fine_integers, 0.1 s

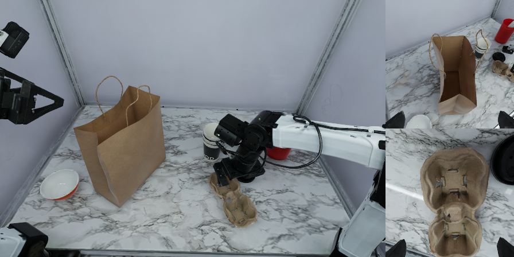R 217 -134 125, 12 9 -99, 36 -93 -4, 93. L 169 300 447, 72 -43 -54, -51 -86 0, 94. Camera -180 11 682, 75 -2 -66, 1 -100 4
21689,-13383,12527,-30158,-5655,-2029,9304,16864,29954,44748,24673,-6808,13447,9400

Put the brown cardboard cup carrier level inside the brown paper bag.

21525,-14361,11514,-30780,-5705,-1101,9371,16863,29954,44745,24677,-6812,13441,9400
